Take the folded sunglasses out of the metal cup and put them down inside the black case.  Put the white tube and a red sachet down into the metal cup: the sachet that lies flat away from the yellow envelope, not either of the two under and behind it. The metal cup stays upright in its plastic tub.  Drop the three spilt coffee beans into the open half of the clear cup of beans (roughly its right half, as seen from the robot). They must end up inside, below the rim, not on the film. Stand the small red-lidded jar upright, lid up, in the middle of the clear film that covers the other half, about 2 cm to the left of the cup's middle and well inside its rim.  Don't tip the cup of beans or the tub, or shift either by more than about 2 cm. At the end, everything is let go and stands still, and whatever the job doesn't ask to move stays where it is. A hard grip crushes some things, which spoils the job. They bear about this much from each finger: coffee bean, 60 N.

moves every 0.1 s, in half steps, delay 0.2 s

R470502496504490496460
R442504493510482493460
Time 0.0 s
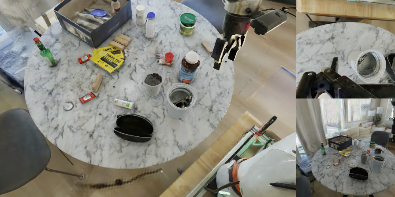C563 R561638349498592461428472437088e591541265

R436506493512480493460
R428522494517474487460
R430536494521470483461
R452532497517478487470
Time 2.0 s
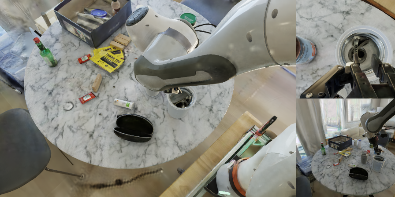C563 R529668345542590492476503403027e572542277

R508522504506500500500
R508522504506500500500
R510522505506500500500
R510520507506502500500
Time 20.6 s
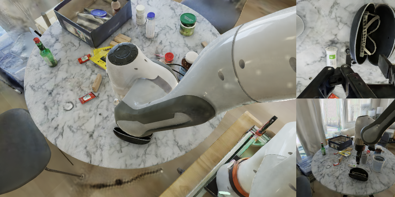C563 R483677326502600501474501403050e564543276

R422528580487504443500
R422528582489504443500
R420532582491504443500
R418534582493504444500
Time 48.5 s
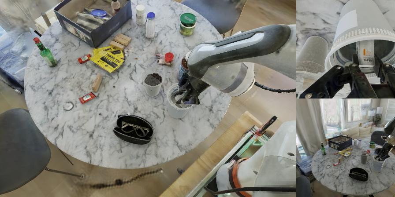C563 R528683342454589492518501402029e592542273

hold
hold
hold
hold
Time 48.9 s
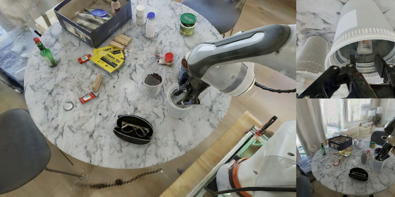C563 R528683342454589492518500402038e592542273

hold
hold
hold
hold
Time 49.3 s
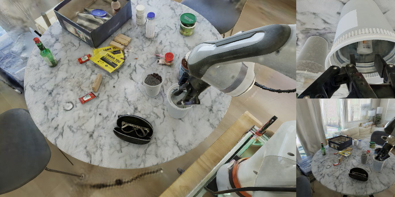C563 R528683342454588492518501402038e592542273

R498484498
R498470498
R498452498
R500440494
R502428492
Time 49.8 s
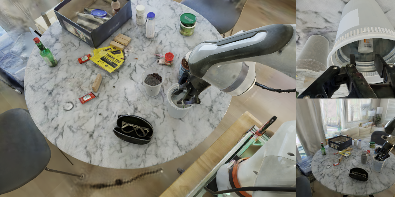C563 R528681342453588493519502402038e593542272

R505422490
R493422490496502496494
R483422489496502494494
R455444488499502490500
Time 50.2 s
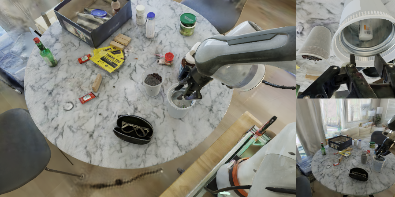C563 R527672343452588493519502402037e599543265

R435466487499500484500
R445488485499500484500
R435506487499498480500
R428518492501498478500
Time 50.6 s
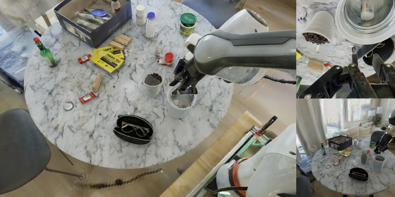C563 R520663342453588493520503402031e601544259

R424526498501500478500
R414534501503500476500
R408540503503498474500
R404542503503498474500
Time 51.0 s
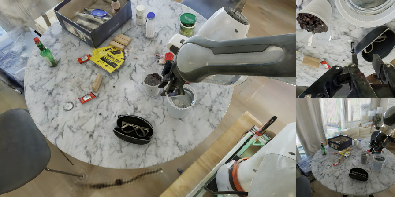C563 R510662340457590493522503403031e596542262

R402546505503498472500
R402550505505498472500
R402552507505498472500
R402556505505498472500
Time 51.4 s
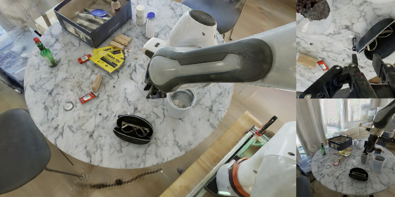C563 R497665339466594494525503403031e585541268

R400558505505498474500
R400558505505498474500
R398562503505498476500
R398564501505498476500
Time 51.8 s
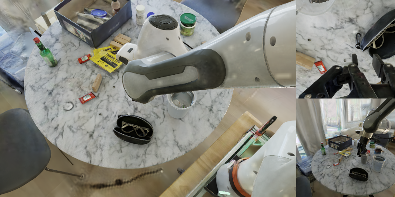C563 R484669338476597495529503404031e572542275

R400564499503498476500
R400568499503498476500
R402570497503498476500
R416564496501498478500
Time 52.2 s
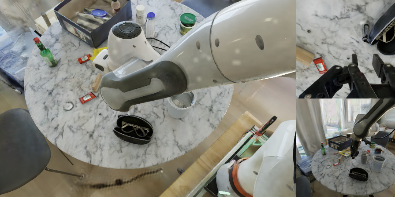C563 R470675338484599498532503405031e559545281

R418568496501498478500
R418572496501500478500
R438560497501502482500
R442566495501502484500
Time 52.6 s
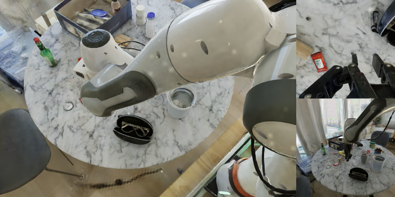C563 R458682338491600499535502406031e546551286

R448570495501502486500
R462558496501502488500
R472564497501502488500
R482566495501504490500
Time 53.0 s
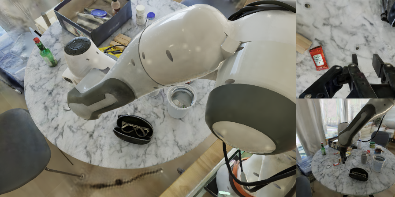C563 R449688338495600499536501407031e537557289

R488558495503504490500
R492556494502504492500
R494554494502504494500e475528519
R494550496502504496500
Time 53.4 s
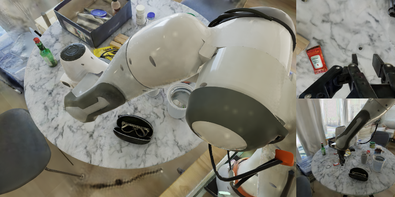C563 R447695338498600499536500407031e532561291

R494546496
R494544496
R494542496
R494540496
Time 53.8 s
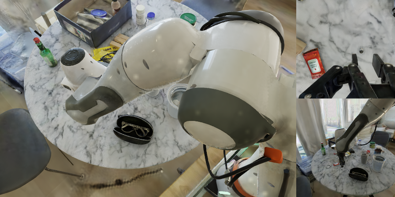C563 R447699338499600499536500407031e530563292

R494542494
R494538494
R496534494
R496528494
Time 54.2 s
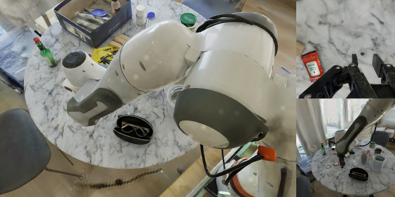C563 R447702338499600499536500407031e529564293

R496524494
R496522494
R494520494
R496520496
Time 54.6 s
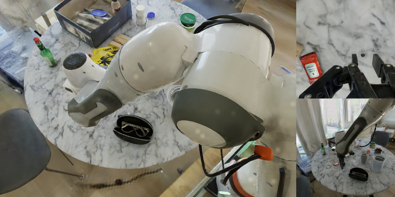C563 R447703338499600499536500407031e528565293

R496514498
R498508500
hold
hold
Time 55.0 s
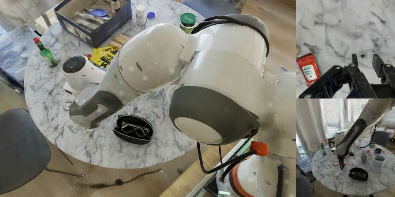C563 R446705337499600499535500406031e528566294

R500496500
R502496498
R504498498
R504498498
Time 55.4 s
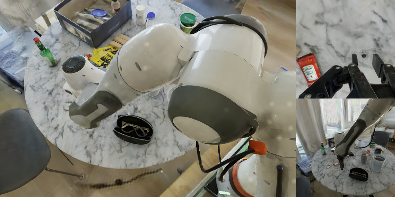C563 R446706337499600500534500406031e527567295

R504498498
R504498498
R504498498
R504498498
R504498498
R504498498
R504498498
R504498498
R504498498
R504498498
R504498498
R504506496
R504512496
R502514496500498498500
R500516498
R496518498
R496520500
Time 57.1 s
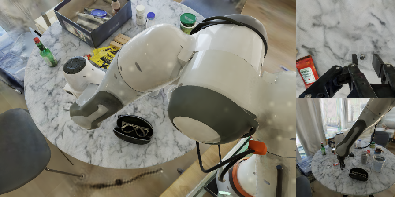C563 R447706337500600499535499406031e527567295

R494520500
R492520502
R490520501
R490518501
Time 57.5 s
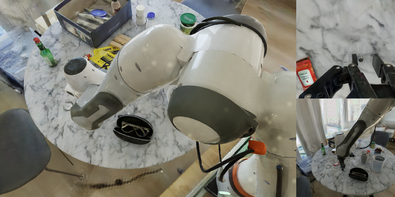C563 R448707336501600499535499406031e527567295

R488518503
R488516503
R488516503
R488516503
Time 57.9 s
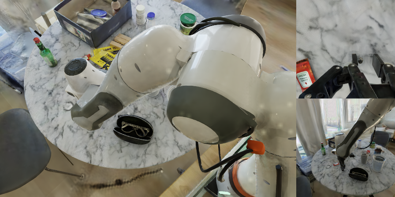C563 R448708336501600499535498406031e527567295

R486516503
R488516503
R490514503
R490508503
R492504504
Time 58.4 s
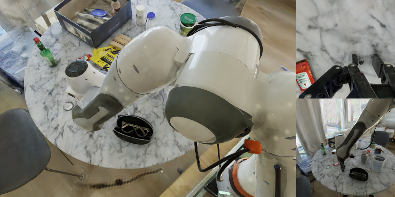C563 R447710336501600499535499406031e526568295

R494504504
R496504504
R496504502
R498504502
R498504502
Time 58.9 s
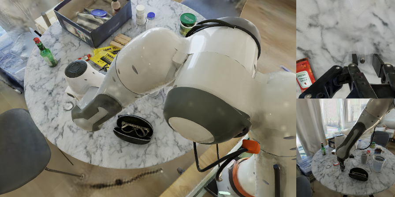C563 R447710336500600500535500406031e526569295

hold
hold
hold
hold
R502504500
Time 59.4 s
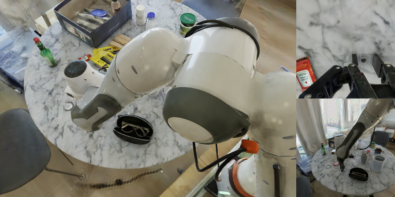C563 R446710337500600500535500406031e526569295

R502498498
R504494498
R504494498
R504494498
R504494498
R504494498
R504494498500500500469
R504494498500500500469
R504494498500500500471
R504496496500500498481
R506496496500500498490
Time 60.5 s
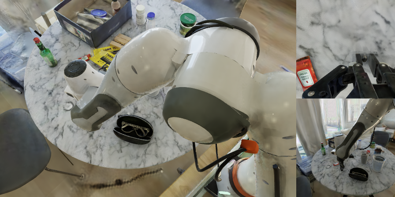C563 R446710337500600500535500406014e526569295

R506496498500500498493
R506496500500502500493
R506496500500502500493
R506496500
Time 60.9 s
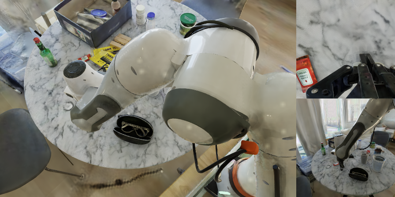C563 R446710336500600500536500407007e525569295

R506496500
R506496498
R504496498
R502472498
R500448498
R495420520
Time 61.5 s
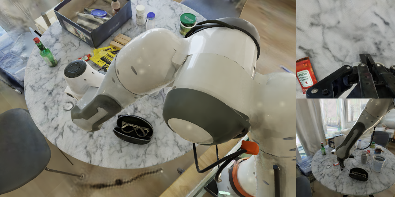C563 R446710337500600500535500406007e526568295

R490402544
R502398574498498502493
R515400601496496504493
R529418602496494504493
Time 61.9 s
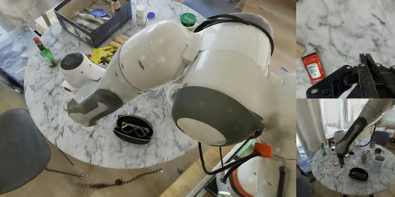C563 R446700339501600500534500406007e529565294

R539434594494494504493
R540446578494494506493
R522464547494494506493
R524466541494494506493
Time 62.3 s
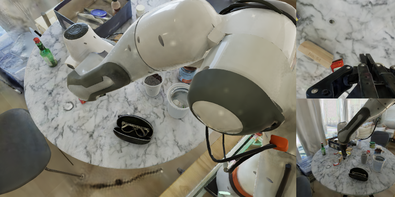C563 R453688354501600500535500406007e536561296

R530464540494492506493
R542458548492492506493
R532464538494494508493
R540464540494494508493
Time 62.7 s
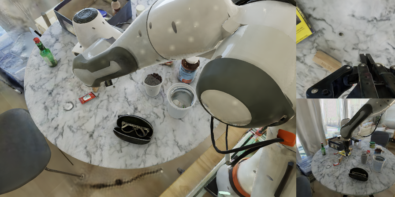C563 R459683361501600499536499407007e539559297

R546464538494494508493
R558462539494492508493
R545470528494494508493
R551470529494494508493
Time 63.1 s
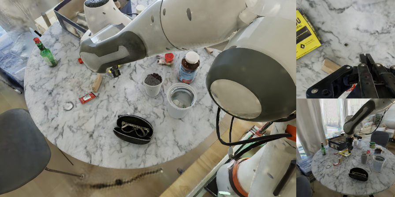C563 R466678368500600497537498407007e544557298

R555470527494494508493
R564466533494492508493
R549472525496494508493
R553472523496494508493
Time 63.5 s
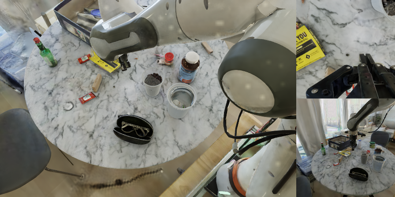C563 R475674374499600495539496408007e548554298

R559474521496494508493
R563476519496494508493
R575476518495494510493
R581478514495494510493
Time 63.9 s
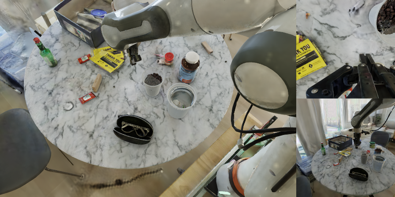C563 R485671378499600494540495408007e553552298

R564482507495494510493
R564488497498494508493
R563494487498494508493
R543496486498494508493
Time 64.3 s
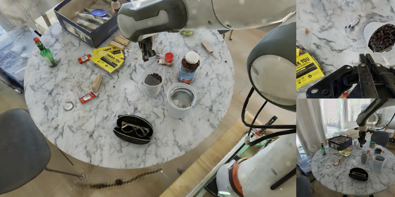C563 R498669381498600492541494409007e558550296

R537502478500494508493
R529506476502496508493
R519508479502496508493
R511512483503496510493
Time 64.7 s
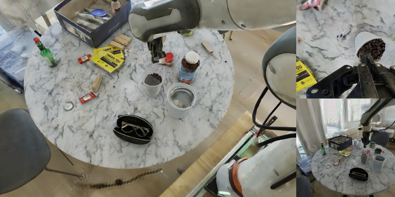C563 R506670378498599490542492409007e561548294

R505514486505496510493
R501514490505498510493
R496510494506498508493
R490508499506498508493
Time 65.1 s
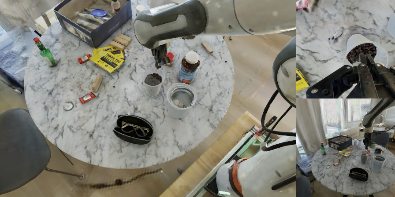C563 R510672374498599489542491410007e563546292

R484508503506498508493
R480508505506496508493
R478512505504496508493
R474512505504496508493
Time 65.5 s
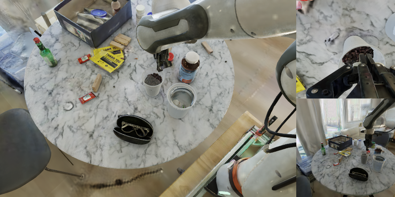C563 R511674372498599489542491410007e564546291

R474508507506498508493
R475506511506498508493
R475504513506498508493
R477502513504498508493
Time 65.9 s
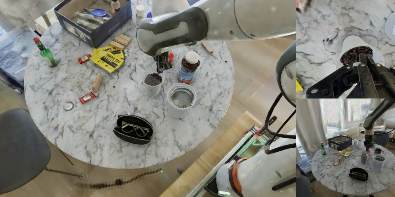C563 R511676371498599489542491410007e564546291

R477502513504498508493
R477502513504498508493
R481502511504496506493
R489504509
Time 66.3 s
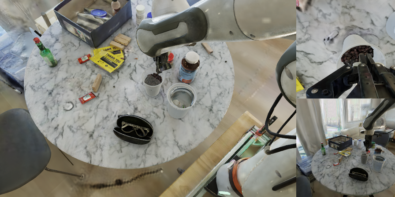C563 R510676371496599490542492410007e564546291

R496504508
R500504506
R502504506
R502502504
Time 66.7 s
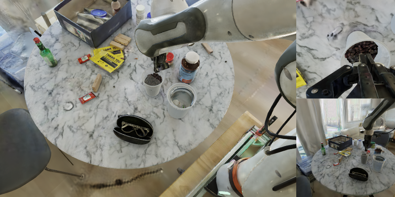C563 R508676371494599491544495410007e563546291

hold
R498498504
R498498502
R498498502
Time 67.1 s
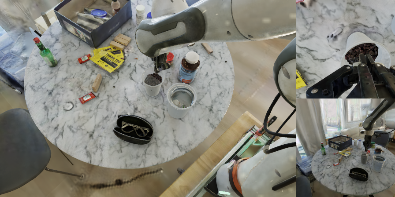C563 R508677372494599491544495410007e563546292

hold
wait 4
R500500500500502500514
R500498500500502500513
R500498500500502500513
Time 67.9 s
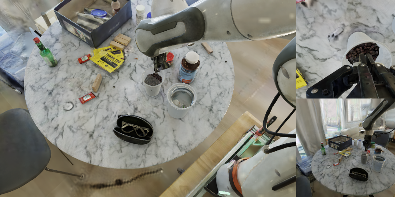C563 R508676372494599492544495410007e563546292

hold
hold
hold
hold
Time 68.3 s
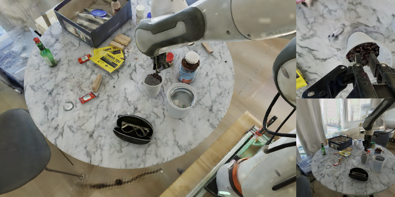C563 R508676372494599492544495410020e563546292

hold
hold
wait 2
R502480508
R503460518
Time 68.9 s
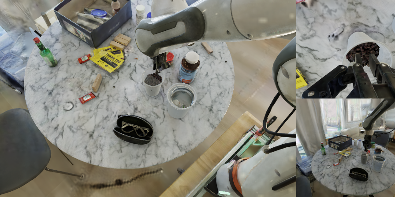C563 R508676372494599492543495410020e563546292

R497426526500498498500
R493398526502498494500
R461392514505496490534
R434396503509496484534
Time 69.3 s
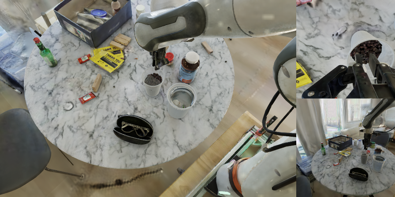C563 R507672375493599492543495410020e563546291

R413428485511494483532
R403458477511494481523
R409482475509494480514
R415500480509494480505
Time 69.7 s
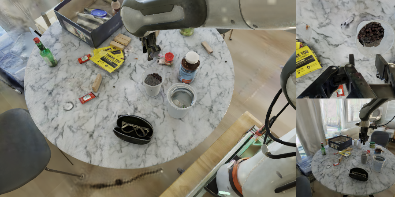C563 R497657376497600495544497410045e563546289

R417512484509496480500
R419518486511496479500
R417522486511496479500
R415524484511494479500
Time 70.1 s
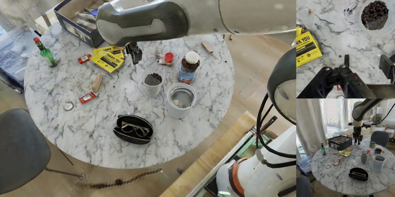C563 R483656371503600500546498411055e558547290

R415524485511494479500
R415528485513496479500
R415530485513496479500
R417532486513496479500
